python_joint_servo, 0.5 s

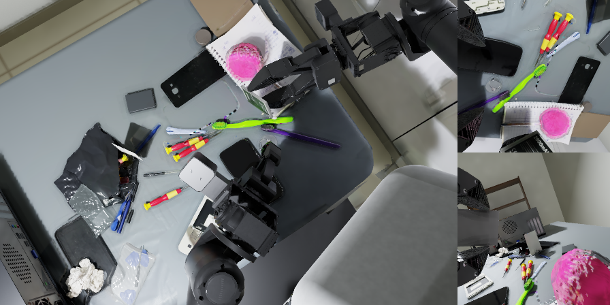R joints -28 -34 25 -51 -113 83 14, 400 -102 157, 14 98 -16, -36 -10 -93, 54. L joints 9 17 -34 -122 82 29 64, 305 -37 84, 44 -35 -83, 21 -86 47, 87. Camera 197 84 1040, 15 -10 -98, -53 -85 0
right.servo_j([-0.495, -0.587, 0.439, -0.884, -1.974, 1.447, 0.238])
right.gripper.move(0.054)
left.servo_j([0.157, 0.289, -0.602, -2.133, 1.433, 0.505, 1.124])
left.gripper.move(0.087)

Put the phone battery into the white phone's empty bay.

right.gripper.move(0.035)
left.servo_j([0.314, 0.348, -0.434, -2.142, 1.683, 0.361, 0.668])
left.gripper.move(0.076)
